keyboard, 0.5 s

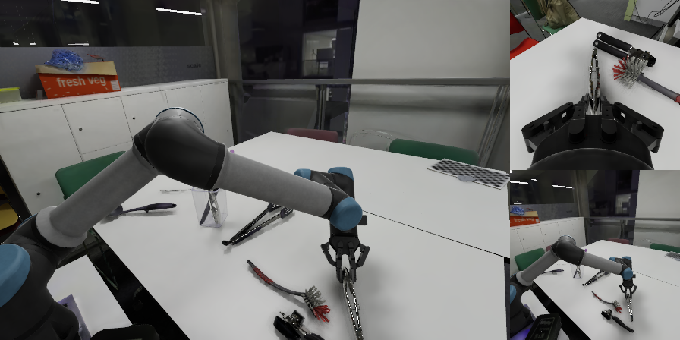R 216 551 482, -9 74 -66, -99 0 14, 21. Camera 587, -3 41 91, 100 6 0

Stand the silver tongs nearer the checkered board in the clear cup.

> a19 r59 w17 i1 e2 l2 x21
